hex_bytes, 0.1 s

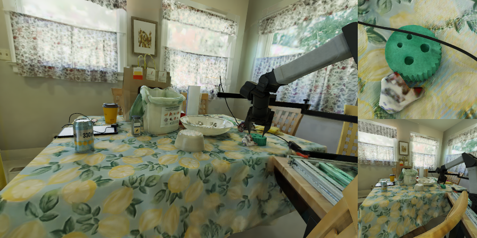R 372 193 664, 35 79 51, 82 1 -58, 53. Camera 276, 1 22 98, 100 -7 0

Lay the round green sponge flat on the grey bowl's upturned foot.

8707FE8017C88168BE4B9
